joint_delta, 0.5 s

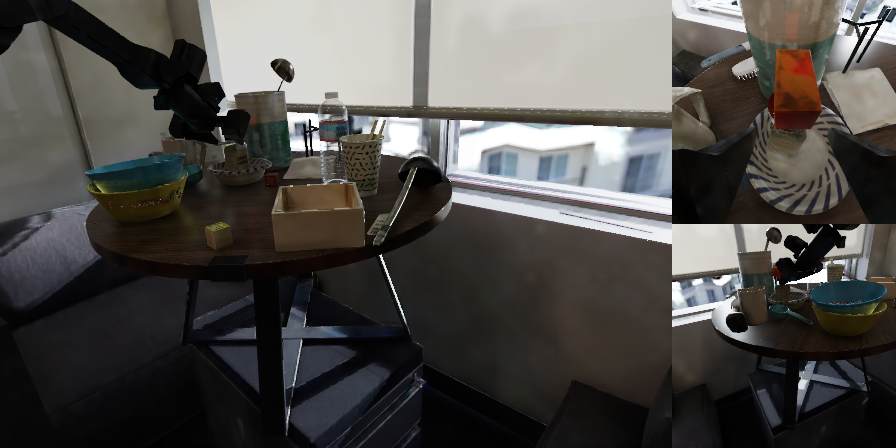R joints 14 128 97 -10 -1 0, 589 147 99, 74 19 -65, 25 -97 0, 68. Camera -6 -608 253, 74 56 -38, 59 -81 -5

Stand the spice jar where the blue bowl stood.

R501577582496504503466
